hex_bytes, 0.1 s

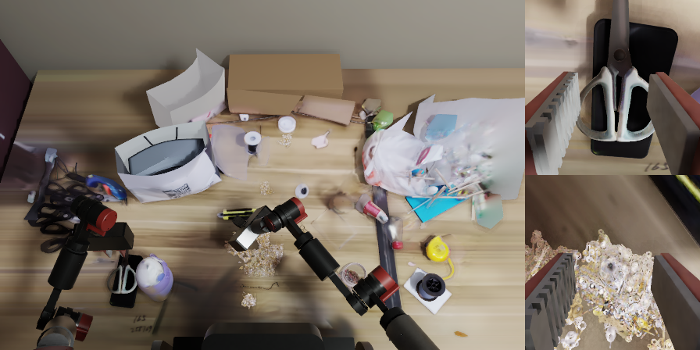R -81 1291 499, -33 90 26, 62 0 78, 36. L -449 1232 411, -1 100 -7, 100 1 3, 33. Camera 1328, -1 88 48, 100 1 0

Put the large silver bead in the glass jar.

7F780D8008008008007BF80080080080080080082A
